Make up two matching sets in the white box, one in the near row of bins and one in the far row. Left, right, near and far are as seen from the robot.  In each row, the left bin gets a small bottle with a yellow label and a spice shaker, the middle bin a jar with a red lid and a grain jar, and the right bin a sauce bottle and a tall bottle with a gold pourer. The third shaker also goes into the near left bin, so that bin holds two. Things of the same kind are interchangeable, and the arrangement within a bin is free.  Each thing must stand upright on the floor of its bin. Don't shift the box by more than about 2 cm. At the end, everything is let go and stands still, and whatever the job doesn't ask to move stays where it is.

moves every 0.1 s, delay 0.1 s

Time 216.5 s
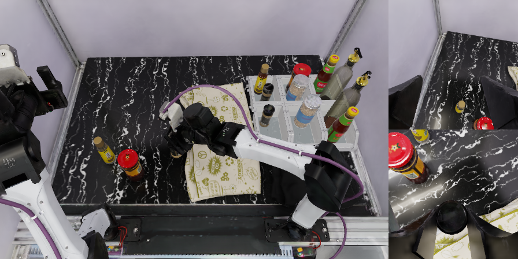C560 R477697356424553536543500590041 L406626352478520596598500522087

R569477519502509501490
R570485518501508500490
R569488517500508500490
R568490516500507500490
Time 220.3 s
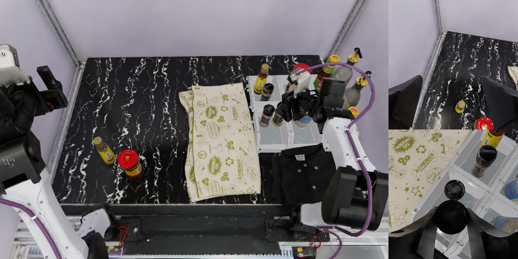C560 R568700387448552568580502560041 L406626352478520596598500522087

R501524505503501499490
R501517507504500499490
R501507507504500499490
R501505507504501499490
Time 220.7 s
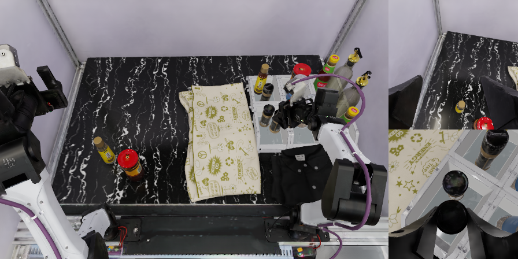C560 R568709387448552568580502560041 L406626352478520596598500522087

R501505505503501499490
R500507503
R500508503
R500507503
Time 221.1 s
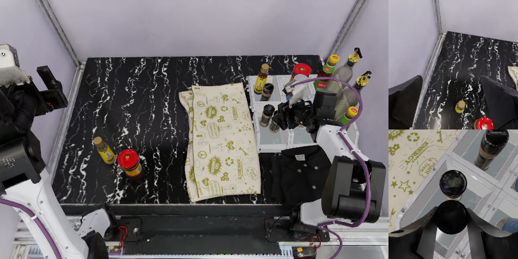C560 R568712388448551569580501560041 L406626352478520596598500522087

R501507503
R500507502
R500506502
R500504502
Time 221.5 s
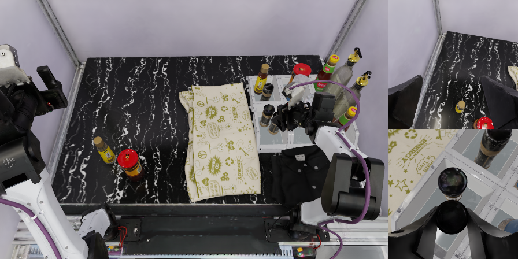C560 R568715388448551569580501560041 L406626352478520596598500522087

R500501502
R500499502
R500499502
hold
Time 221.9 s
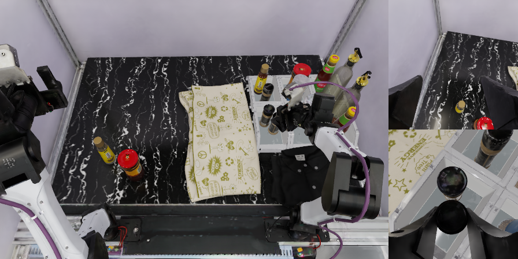C560 R568715388448550569580500560041 L406626352478520596598500522087

hold
R500503501
R501507501
R501507501
R502506500
R501502501500501499519
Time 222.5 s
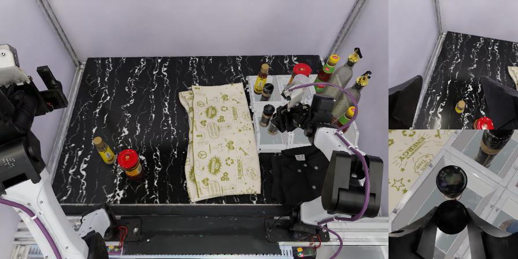C560 R569716388448550569580500560041 L406626352478520596598500522087

R502502500500501499519
R501501500500501499518
R502503499
R501504498
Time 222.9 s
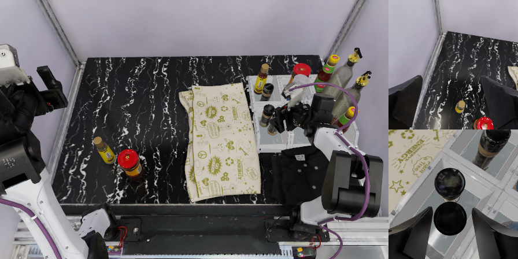C560 R569716389449549570580498560058 L406626352478520596598500522087

R501504497
R501504497
R501492497
R500478498
R500464498
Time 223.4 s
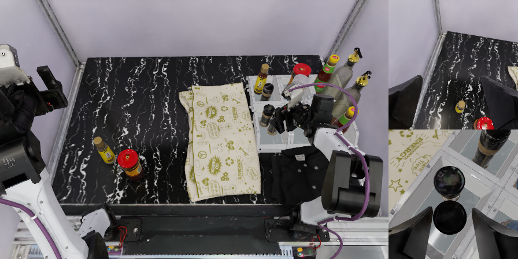C560 R569717388449550570581499559058 L406626352478520596598500522087

R500449501
R492443499503499500500
R485449494501497500500
R468463484499495501500
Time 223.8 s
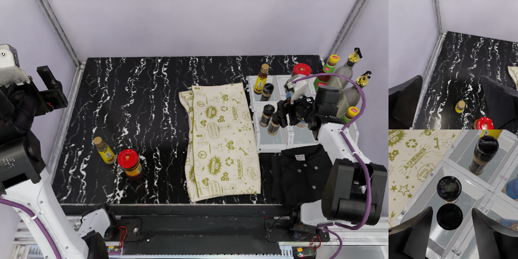C560 R569705389450550571581498559058 L406626352478520596598500522087

R454472478498493501500
R438480472498492501506
R430485468498491501506
R425494466498492501507
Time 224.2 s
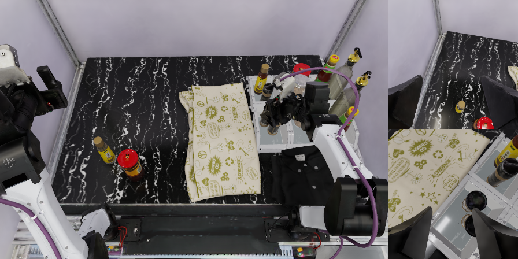C560 R554698383443549566574497567062 L406626352478520596598500522087

R426502465497493501500
R427505467498494501505
R428500472500495501500
R427496475502496502506
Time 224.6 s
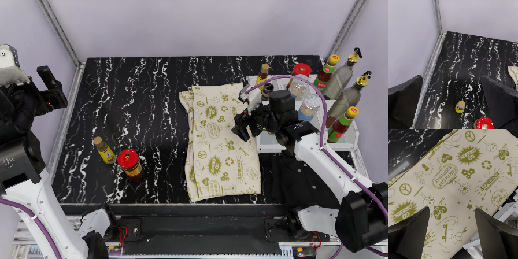C560 R528700370434553554563500577068 L406626352478520596598500522087

R426495477502496503500
R425497479502496503506
R423495481502496503500
R420487483504496504505
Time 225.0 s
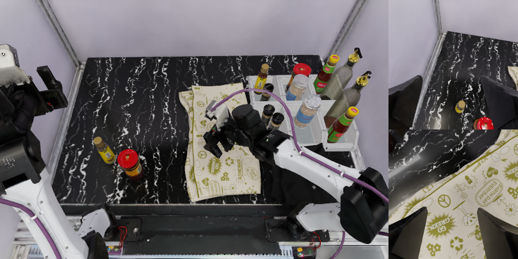C560 R505704357429556544553501585075 L406626352478520596598500522087

R416480484505495506500
R416478483505495507505
R416481481504494507500
R419481481504495506505
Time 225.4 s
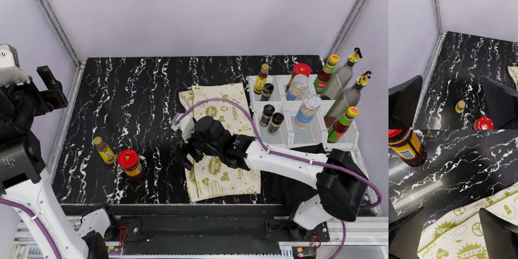C560 R480706348425556536543500590080 L406626352478520596598500522087

R422481481504495506500
R433480484503496506500
R443479486503496506500
R458480491502498505500
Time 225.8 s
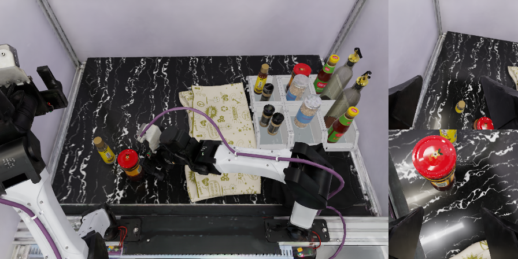C560 R460705341422555530536500593084 L406626352478520596598500522087

R467482493502499504500
R479486496
R488489498
R493491500
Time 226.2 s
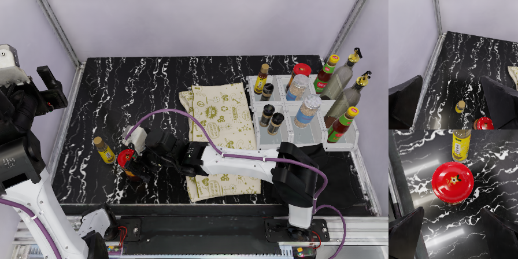C560 R449703338419551528532499595084 L406626352478520596598500522087

R495491501
R494490501
R494490501
R494491500
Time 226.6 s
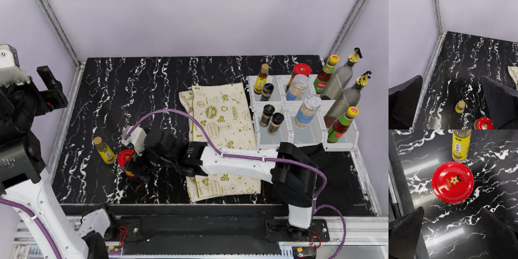C560 R449702338419552529533499594084 L406626352478520596598500522087

R496494499
R499499498
R500501499
hold
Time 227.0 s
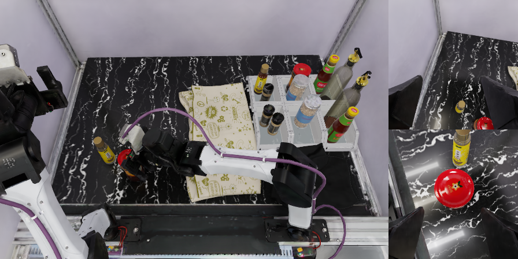C560 R448700338419550529533499594084 L406626352478520596598500522087

hold
hold
hold
hold
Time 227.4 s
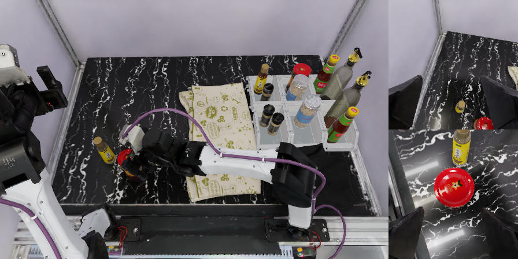C560 R448701338419551529534499594084 L406626352478520596598500522087

R496505503
R492510505
R486517508
R482520510
R478517511
R477512512501499504500
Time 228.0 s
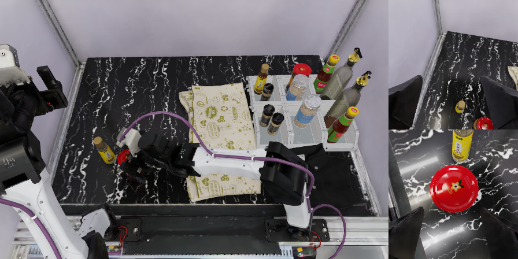C560 R446707339421554529534499594084 L406626352478520596598500522087

R478506511502499505500
R479503510502499506500
R483500509502499506500
R485499508502499505500
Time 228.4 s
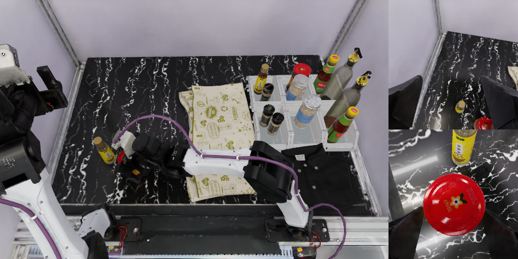C560 R440715341421555529534499594084 L406626352478520596598500522087

R489496507501499505500
R492493506501499505500
R494491505501499504496
R494491504501499504500
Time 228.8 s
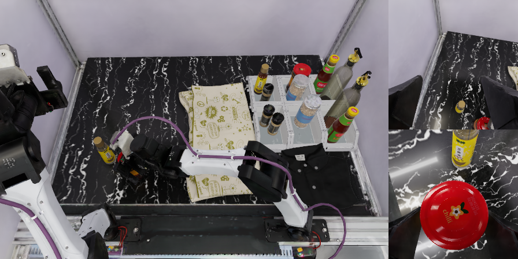C560 R438717342421554529534499594084 L406626352478520596598500522087

R494491504501499504493
R496494504501499504500
R496496503501499503493
R497497501
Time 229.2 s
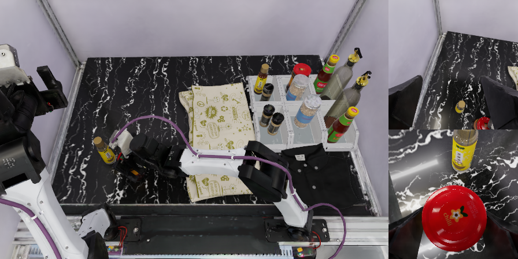C560 R437715342420552529534499594076 L406626352478520596598500522087

R499500501500499501460
R500501500500500500460
R500501499500499500460
R500501499500500500460
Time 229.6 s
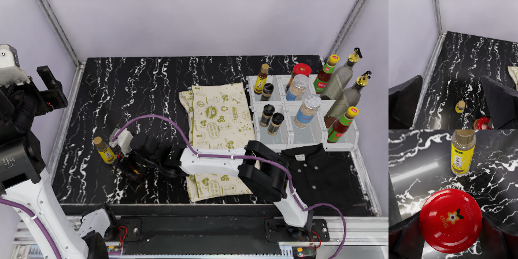C560 R436714343419551529534499594067 L406626352478520596598500522087

R500501499500500500460
R503487500501500502490
R506474503502500505490
R513459505502500505490
R519445505502500505490
R530440506502500504490
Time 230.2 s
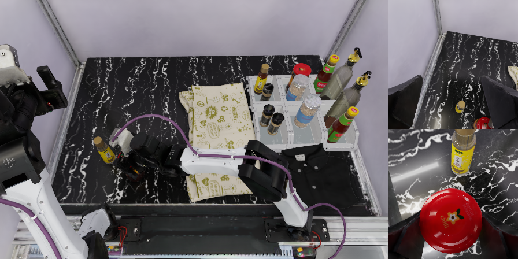C560 R437714343419551529533500594067 L406626352478520596598500522087

R536436507503500504490
R535433508504500507490
R524434507505500509490
R517437505506499511490
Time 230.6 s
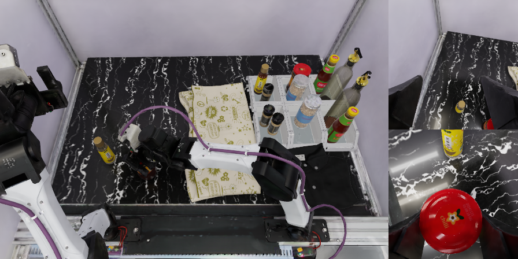C560 R446712344423558527534501594067 L406626352478520596598500522087

R513443502506499510490
R514447500505499510490
R514449501505499509490
R512447503505499510490
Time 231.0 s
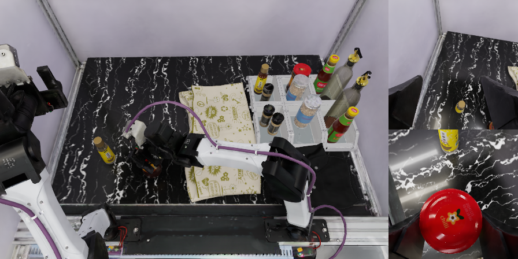C560 R452709345424559527534501594067 L406626352478520596598500522087

R511446505506500511490
R510446504506500511490
R510447503506500511490
R507448503506499511490
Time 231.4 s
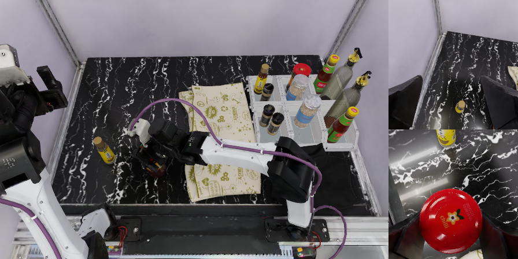C560 R455708345425561526534501594067 L406626352478520596598500522087

R504449503507499511490
R502451503507499512490
R501452502507500512490
R501451502506500512490
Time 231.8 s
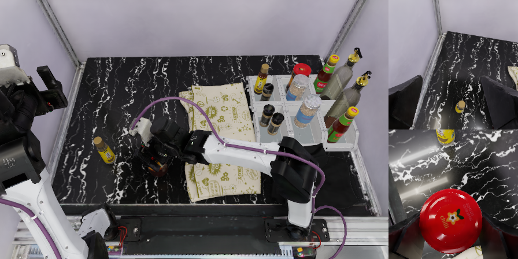C560 R456707345425561526534501594067 L406626352478520596598500522087

R500449503507500512490
R498449503507500512490
R498456503506500511490
R497468503504500509490
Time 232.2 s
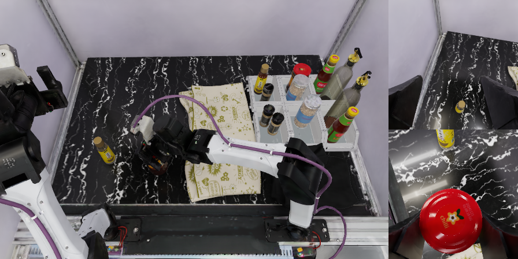C560 R457701345423557527534500594067 L406626352478520596598500522087

R496482503503500506490
R496495502
R497502501
R498504500
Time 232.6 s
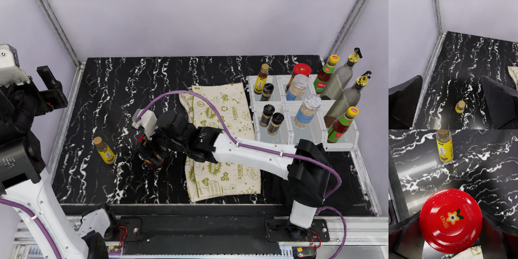C560 R457694346419551529534499594067 L406626352478520596598500522087

R498504500
R505503502499502499490
R513501503499504499490
R527498505499508499490
R541495507499512499490
R557488509500518500490
R567481513500522501490
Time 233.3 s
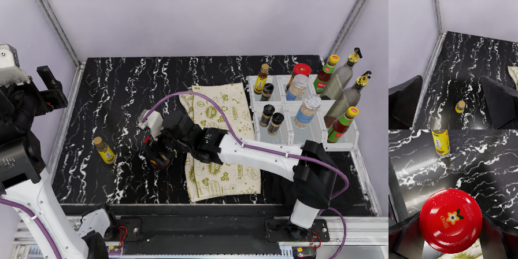C560 R463695347421552532537499593067 L406626352478520596598500522087

R576482516500526501490
R580488517499528499490
R583497518497529497490
R584505516496529495490
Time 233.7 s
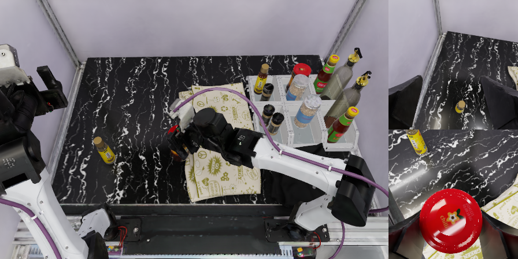C560 R480686350425546547552499585067 L406626352478520596598500522087

R584511515495529494490
R585513514494529494490
R585514513494529494490
R585514513494529494490
